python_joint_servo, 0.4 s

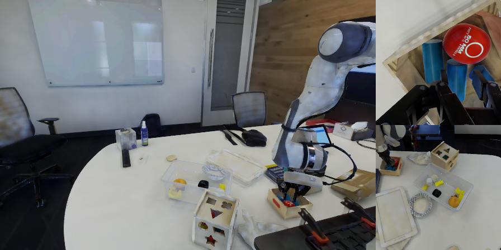R joints -4 41 1 -143 27 185 4, 399 -70 50, -1 -3 -100, 60 80 -2, 38. Camera -149 614 669, 89 -29 -34, -30 -95 2
arm.servo_j([-0.075, 0.715, 0.011, -2.498, 0.479, 3.232, 0.075])
arm.gripper.move(0.038)

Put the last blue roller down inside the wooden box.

arm.servo_j([0.149, 0.343, -0.195, -2.729, 0.472, 3.068, 0.120])
